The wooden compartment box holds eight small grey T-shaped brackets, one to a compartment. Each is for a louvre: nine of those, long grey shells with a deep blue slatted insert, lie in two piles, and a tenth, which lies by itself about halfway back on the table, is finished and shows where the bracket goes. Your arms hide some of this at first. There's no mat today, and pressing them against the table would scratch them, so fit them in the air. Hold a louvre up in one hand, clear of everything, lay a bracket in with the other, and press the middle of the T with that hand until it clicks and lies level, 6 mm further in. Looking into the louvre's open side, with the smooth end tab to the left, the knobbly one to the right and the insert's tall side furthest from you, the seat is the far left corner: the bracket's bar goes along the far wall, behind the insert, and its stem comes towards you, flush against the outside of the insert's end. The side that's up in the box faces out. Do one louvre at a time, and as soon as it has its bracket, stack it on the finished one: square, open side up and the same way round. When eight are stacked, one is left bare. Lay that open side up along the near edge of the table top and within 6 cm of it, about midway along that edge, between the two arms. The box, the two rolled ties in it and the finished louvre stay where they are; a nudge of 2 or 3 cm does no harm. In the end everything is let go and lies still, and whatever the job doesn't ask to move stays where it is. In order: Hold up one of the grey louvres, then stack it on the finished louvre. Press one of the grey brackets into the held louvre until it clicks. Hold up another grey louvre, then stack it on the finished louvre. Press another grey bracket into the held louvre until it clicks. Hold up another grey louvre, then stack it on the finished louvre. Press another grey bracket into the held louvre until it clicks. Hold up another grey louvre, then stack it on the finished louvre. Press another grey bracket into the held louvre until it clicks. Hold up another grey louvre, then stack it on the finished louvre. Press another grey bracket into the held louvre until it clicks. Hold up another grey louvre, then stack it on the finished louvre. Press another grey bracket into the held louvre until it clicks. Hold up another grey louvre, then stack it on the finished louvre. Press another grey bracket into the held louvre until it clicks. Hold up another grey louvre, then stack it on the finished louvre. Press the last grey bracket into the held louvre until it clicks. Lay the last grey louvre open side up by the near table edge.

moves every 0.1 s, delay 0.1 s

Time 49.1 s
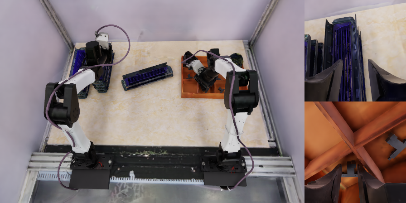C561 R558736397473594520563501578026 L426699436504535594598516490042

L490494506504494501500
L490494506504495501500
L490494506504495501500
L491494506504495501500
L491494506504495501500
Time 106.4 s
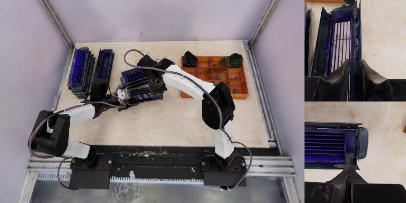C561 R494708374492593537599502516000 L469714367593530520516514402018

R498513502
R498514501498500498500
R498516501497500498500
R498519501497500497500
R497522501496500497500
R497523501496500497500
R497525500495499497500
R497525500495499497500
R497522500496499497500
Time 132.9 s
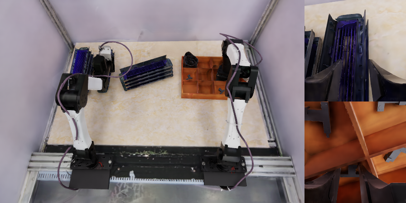C561 R586736409523596487455498411030 L422724441495528596599516500044

L503515491497503502500
L503515491496503502500
L503516491496503502500
L503516490496503502500
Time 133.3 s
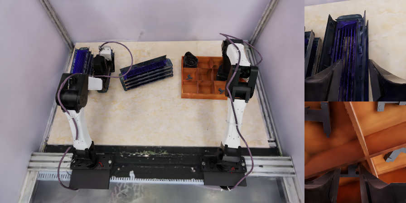C561 R586736409523596487455498411030 L422724441496528596599515500044

L503514492496503502500
L503509495498503501500
L503503499
L502500499
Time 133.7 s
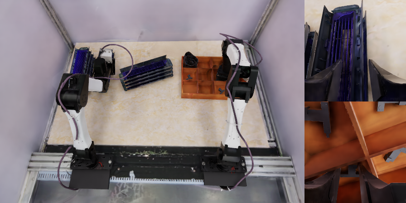C561 R586736409523596487455498411030 L422727439497531595599517497044

hold
hold
hold
R500500500500500500477 L500499500500500500460
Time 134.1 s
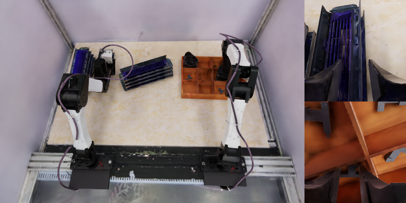C561 R586736409523596487455498411030 L423727439498531595598517496044

R500500500500500500477 L500500500500499500460
R500500500500500500485 L500500500499499500470
L500502499499499500483
L499502499499499500483
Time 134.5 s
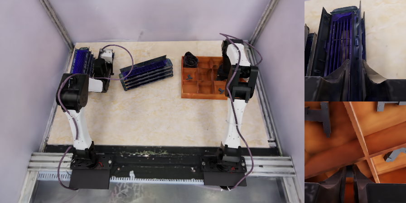C561 R586736409523596487455498411011 L423727439498530595598517496018

L499502499499499500483
L499498499
L499495499
L499486499
L499478499
R500496501 L502467495499501500490
R500493500501500500500 L505456491500503500490
R500479501503500499500 L509445484501505500490
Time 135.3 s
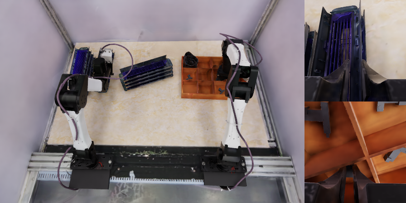C561 R586736409523596486455498411011 L423726437498534594598517496018

R500466501505500499500 L513434478504507499490
R500451501506499499500 L518427469506511499490
R499440502507499499500 L524425463506514499490
R497447502506497499500 L527433463506515500490
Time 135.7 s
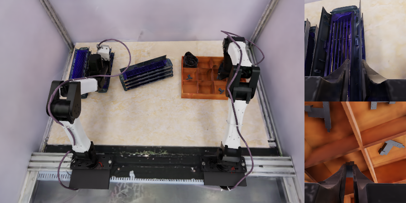C561 R586729408523597489455500411011 L424713430502535594598516491018

R494459500504494499500 L526442466505514500490
R490471496502492499500 L524452468503513501490
R491481498501492499500 L518467476502510501490
R486483499502489499500 L518468474502511501490
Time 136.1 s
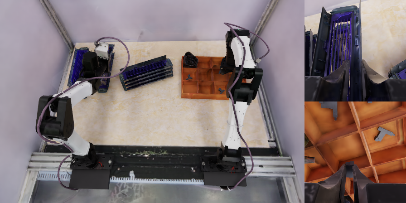C561 R585718408524597493458504410011 L430698420513533593597515481018

R483483499502486498500 L518466471503512501490
R480482497502483498500 L521461465504513501490
R484486498502486498500 L518461473505511500490
R484491498501485498500 L519463471506512500490
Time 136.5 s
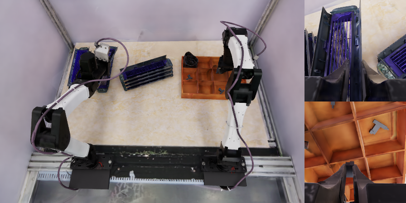C561 R580714406524597496468504405011 L434692412521535591595515472018

R485495499502484497500 L520469468504513500490
R482497499502481497500 L522471461503515501490
R484495502503484497500 L519472468504513500490
R483493505504484497500 L519475466505514500490
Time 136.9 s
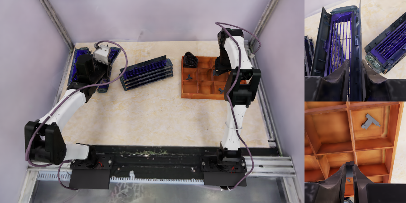C561 R575713403525597497481502402011 L438685403530535589592515463018

R483494504504483497500 L519483463504515500490
R481496501503481497500 L523487456503518500490
R485496503503484497500 L520486465504515500490
R484495504504484497500 L520487466505516500490
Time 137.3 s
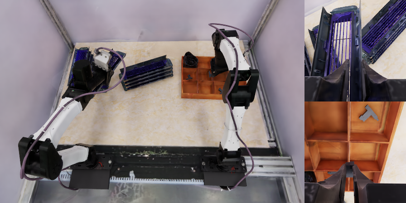C561 R568712401526597500498501400011 L443683390542535584586514451018

R482495504505483497500 L520493464505516500490
R479496501504481497500 L521499458504518500490
R472494500504477497500 L523502455504520499490
R468492500505473497500 L523502457505521499490
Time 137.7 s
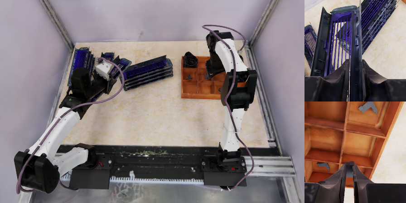C561 R563712399527596504512501401011 L446685381551535579580513442018

R477494502505479497500 L519500470505517499490
R475493502505478497500 L519502474504517499490
R473492502505477497500 L520503477505517499490
R467492499504473496500 L522507476505519499490
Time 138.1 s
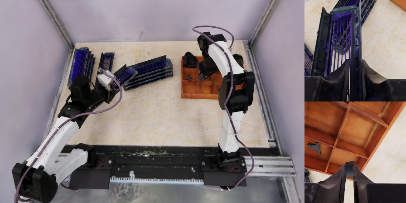C561 R555711396526596510533501405011 L450689372561535571572512432018

R460490496505470496500 L524508477506521499490
R460489496505469496500 L524506482507521498490
R461488496505470497500 L525505487508522497490
R461488497506470497500 L526504492509522497490
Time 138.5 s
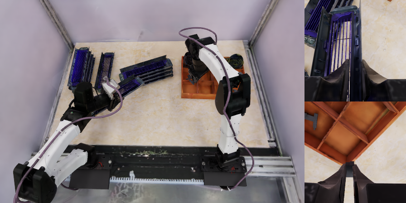C561 R543708392524595518558500418011 L455697365571538559561509421018

R461489496506470497500 L527504496510523497490
R459489494506470497500 L527505500510524496490
R458487494506470497500 L528505502511525495490
R458487494507470497500 L529505506511525495490
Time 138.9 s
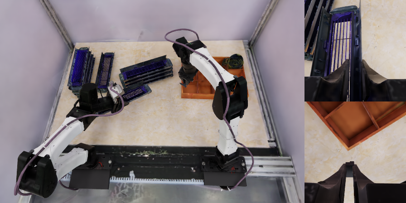C561 R531705387520595525579500439011 L460704363580538545546507412018

R458487494507470498500 L528505508512525495490
R457486495508470499500 L527502510513524494490
R456486494508471499500 L525499512513523494490
R455487494508471500500 L523491514514521493490
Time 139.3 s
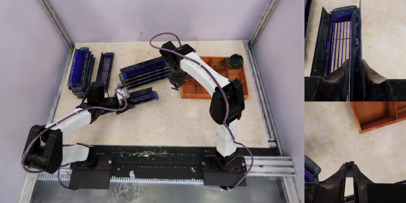C561 R519703382514594532593499464011 L466715364588539528529504404018

R455488495508471500500 L522484517515519492490
R465488501508478502500 L518478515515514492490
R467491503508481503500 L516479512513513493490
R469493504508483504500 L514481510511511494490
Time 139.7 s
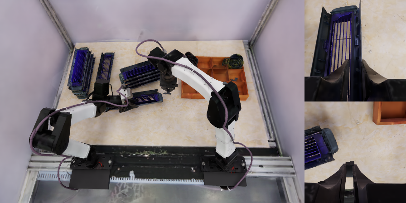C561 R509702377507593535599496489011 L469719366591537519518506402018

R470494504507485504500 L513482510510510494490
R474500504506488504500 L511483508509509494490
R480505505505491504500 L510482506508508494490
R484508507505494504500 L510480507508507494490
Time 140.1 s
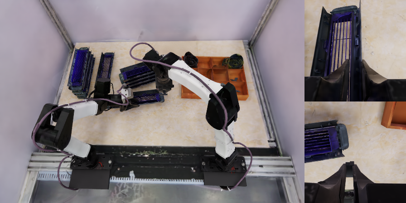C561 R503702376503592538600496501011 L471719367592536515513508401018

R484507507505495505500 L510480507508507494490
R483502508505496506500 L509480507508506495490
R484500508505497506500 L509480506508506495490
R485500508505497506500 L508480506508506495490
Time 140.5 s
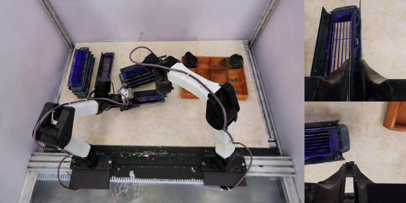C561 R503706375503592538600495504011 L471719368593535514512509401018

R486503507504497505500 L508480506507506495490
R486503507504497505500 L507483504506505495490
R485500507504497505500 L505489502504504497490
R485499507504498505500 L502496499502502498490
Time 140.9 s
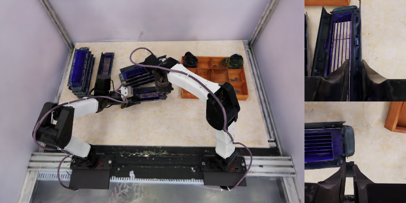C561 R503708375503592539600496504011 L473715370594531513509514401018

R486497507504498505500
R486497506504498505500
R487497506504498505500
R487497506504498505500
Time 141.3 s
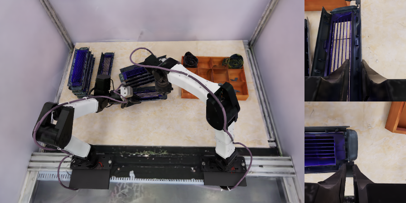C561 R503708376502592539600496504011 L473714370595529511507515401018

R488497505503498504500 L499502500
R491497504502498504500 L499502500
R495498502 L499502500
R497498501 L499502499
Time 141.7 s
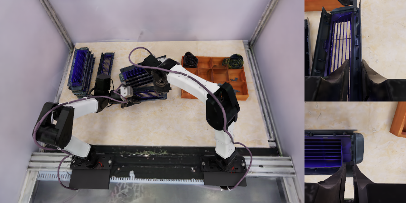C561 R500708377498591542600499506011 L473714370595529511507516401018

L499502499
L499502499
L499502499
L499502499
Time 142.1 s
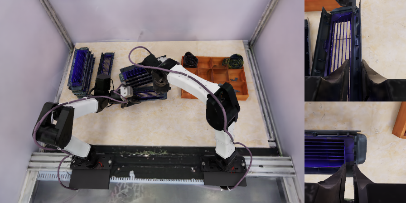C561 R499707377497591542600501507011 L473714370595529511507516401018

L499502499
L499502499
L499502499
L499502499
L499502499
L499502500
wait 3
R501503500
R500506499498500499500
R500507499
R500510499497500498500
R500513499497500497500
R500513499497500497500
R499513499497500498500
R500513500497500498500
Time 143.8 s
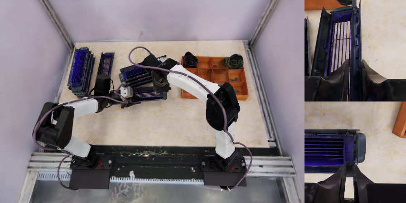C561 R499707377497591542600501507011 L473714370595529512507515401018

R500513500497500498500
R499513500497500498500
R499513500497500497500
R499512500498500497500
R500509500
R500502501
hold
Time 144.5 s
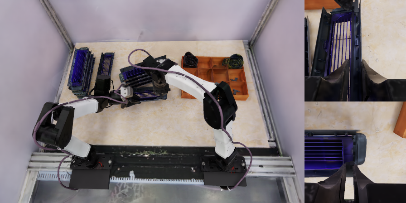C561 R499711377499592539600499507011 L473715370595530512508515401018

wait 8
R498499502
R497500503501500501500
R498500502
R498501501
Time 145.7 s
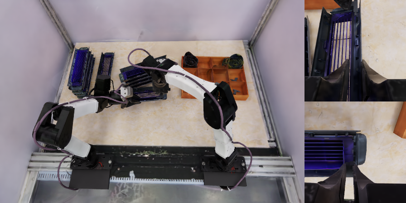C561 R499710377498592540600499507011 L473715370595530512508515401018

R498502501
R498502501
R498502501
R499501501
R498501501
R499501501
R499501501
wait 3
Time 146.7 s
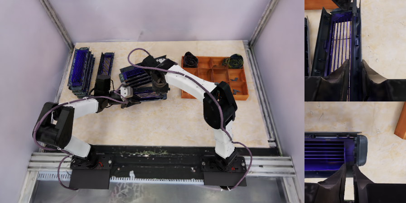C561 R499710377498592540600499507011 L473715369595530512508515401018

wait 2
R501503498
R501504497498500499500
R501504497
R501504497
R501503497
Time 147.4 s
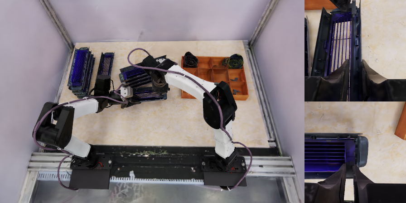C561 R498711378498592540600499507011 L473715369595530512507515401018

R501502497
R501502497
R502502497
R501502497
R501501497
R501501497
R501501497
R501501498
R501501498
R501501498
R501501498
hold
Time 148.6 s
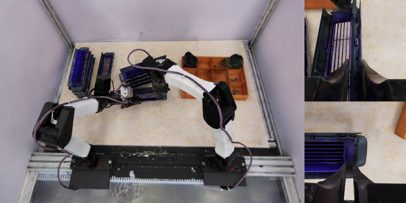C561 R499712377499592539600498507011 L473715369595530512507514401018

hold
R499498501
R497497502
R497497502
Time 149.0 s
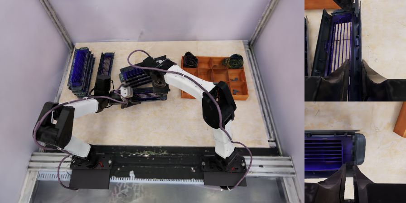C561 R499712376500593538600497507011 L473715369595530512507515401018

R496497503502500503500
R495497504502500503500
R495497503502500503500
R495497504502500503500
R495497504502500503500
R495497503502500503500
R495497503502500503500
R495497504502500503500
R495497503502500503500
R496497503502500503500
R495497503502500503500
R496497503502500503500
R497498502
R498498502
R498497502 L502499499
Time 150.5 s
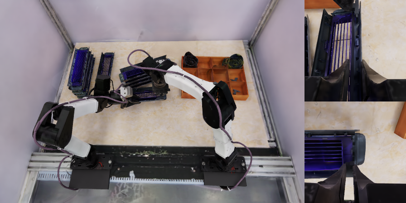C561 R499712377499592539600498507011 L473715370595530512508515401018

R498497501 L502499499
R498497501 L502498499
R498497501 L502499499
R498497501 L502499499
R498497501 L502499499
R498497501 L501499499
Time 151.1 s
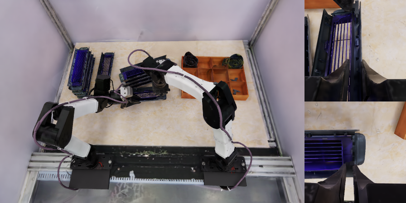C561 R499712377499592539600498507011 L473715370595530513508515402018

R498498500 L501499498
R498498500 L501500498
R498499500 L501500498
R498499500 L501500498
R498499500 L501500498
L501500498
L501500498
L501500498
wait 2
R498499500
R497499501
R497499501
R497499501
R497499501
R497499501
R496499501
R496499501
R497499501
R497499502
R497499502
R497500501
R497500501
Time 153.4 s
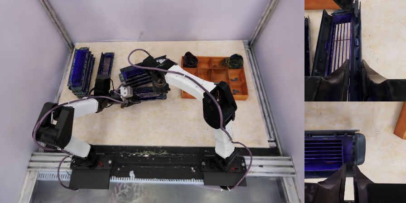C561 R499711377499592540600498507011 L473714370595529513508516402018

R497501501
R497501501
R498499501
R498498501
R499497501
R500496500
R503499499
R503500499
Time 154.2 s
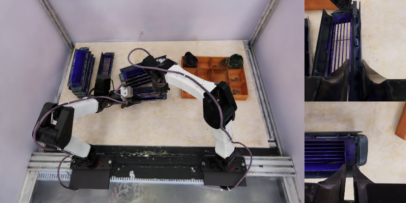C561 R498711378497592540600500507011 L473714370595529512508516402018

R503500499
R503500499
R503500499
R503500499
R503500499
R503500499
R503500499
R503501499
R503501499
R503501499
R503501499
R503501499
R502501499
R502501499
R502501499
R502501499
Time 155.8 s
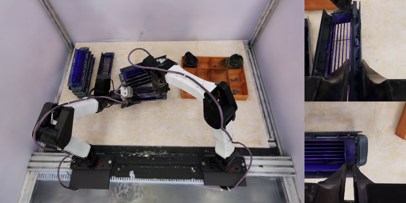C561 R498711378497592540600500507011 L473714370595529512508516402018

R502502499
R502503499
R502503499499500498508
R502503499499500498508
R502503499499500498506
R505503499499500497500
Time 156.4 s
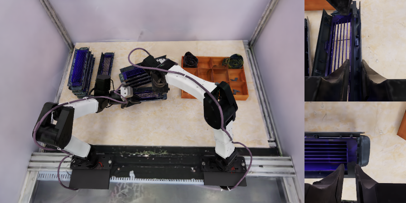C561 R498711378495591540600502507018 L473714370595529512508515401018

R505503499499501496500
R505503499499501496500
R505500499500501497500
R505497499
R505489499502500500500
R505481499503500501500
R505479496
R506480493501500501500
R508489492499500499500 L498502503
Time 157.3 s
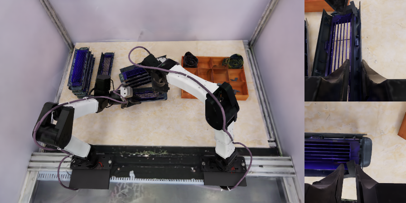C561 R497707377492590542600506507019 L474714369595528510506515401018

R510498492497499497500 L498502503
R511503492496499495500 L498502503
R512506493496500494482 L498502503
R513509494496500493482 L498502503
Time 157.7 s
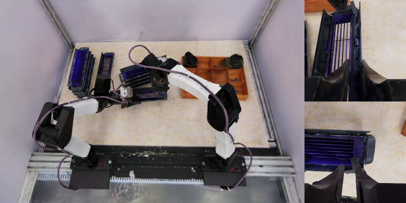C561 R496706377490590542599508508014 L474714369595528510506515401018

R514509494496500492491 L498502503
R514509494496500492500 L498502503
R514509494496500492500 L498502503
R514509494496500492500 L499502502
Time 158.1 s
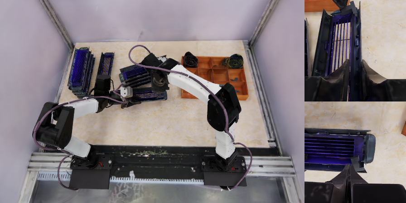C561 R496706376489590541599508508000 L474714369595529511507515401018

R514509494496500492500
R513508495496500493500
R511507497497500494500
R508506499498500495500
